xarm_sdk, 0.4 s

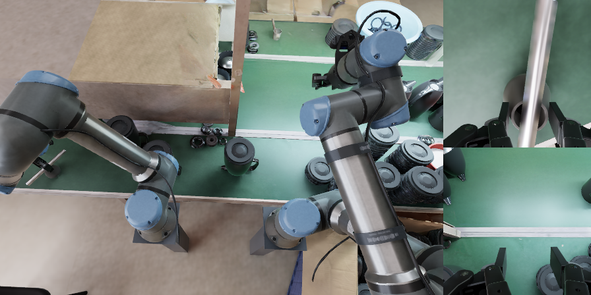R 373 -313 506, 46 -2 -89, 2 -100 3, 47. L 223 794 62, -1 0 -100, -44 -90 0, 43. Camera -183 2 1128, 46 1 -89, 4 -100 1
right.set_servo_cartesian([373.2, -313.0, 506.1, 178.0, -27.2, 1.8])
right.set_gripper_position(455)
left.set_servo_cartesian([222.8, 794.2, 61.5, 179.8, 0.2, -25.9])
left.set_gripper_position(417)

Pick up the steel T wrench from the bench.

left.set_servo_cartesian([226.7, 792.2, 76.0, 179.9, 0.3, -25.7])
left.set_gripper_position(20)
